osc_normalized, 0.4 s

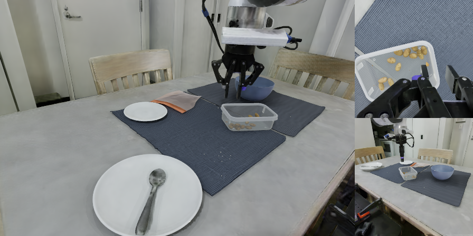R 512 16 112, -2 -1 -100, 73 69 -2, 30. Camera 194 504 324, 66 -59 -47, -65 -76 5

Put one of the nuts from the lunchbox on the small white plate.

[-0.055, -0.289, 0.000, 0.002, 0.009, 0.009, 0.32]
